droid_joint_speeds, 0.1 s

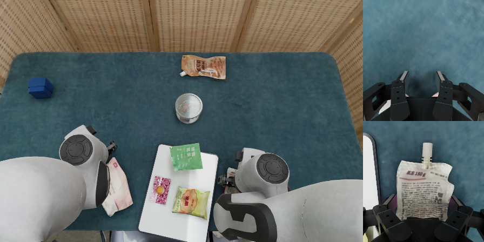R joints -1 7 4 -169 -4 175 -29, 315 -230 17, -1 1 -100, -17 -98 0, 85. L joints -46 17 34 -160 -21 181 -78, 404 244 27, 17 14 -98, 65 -76 0, 44. Camera 218 -29 865, 37 0 -93, 2 -100 1

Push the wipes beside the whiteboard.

[0.00, 0.00, 0.00, 0.00, 0.00, 0.00, 0.00, 0.00, 0.04, -0.09, -0.17, -0.10, 0.10, 0.07, 0.24, 0.48]
